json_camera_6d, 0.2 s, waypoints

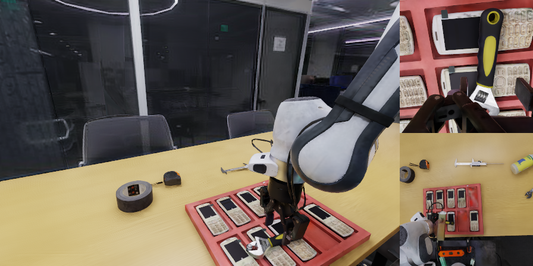R 201 258 506, 0 95 31, 33 30 -90, 59. Camera 473, 0 -95 -31
{"arm": {"position": [0.201, 0.258, 0.506], "rotation": [0.945, -0.099, 0.312, 0.328, 0.296, -0.897], "gripper": 0.059}}

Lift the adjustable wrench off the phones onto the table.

{"arm": {"position": [0.201, 0.272, 0.513], "rotation": [0.950, -0.094, 0.299, 0.313, 0.298, -0.902], "gripper": 0.059}}
